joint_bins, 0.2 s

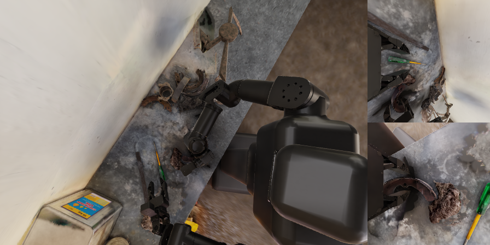R joints -39 -20 78 -89 -110 63 -68, 237 -14 19, -1 0 -100, 67 -74 0, 54. L joints -8 28 -13 -97 6 39 -56, 457 140 125, 30 -74 -61, -82 -52 23, 50. Camera 330 -41 1087, 2 -16 -99, -99 -12 0

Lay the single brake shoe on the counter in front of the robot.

128 128 129 129 129 128 129 31 140 123 142 124 141 128 126 154
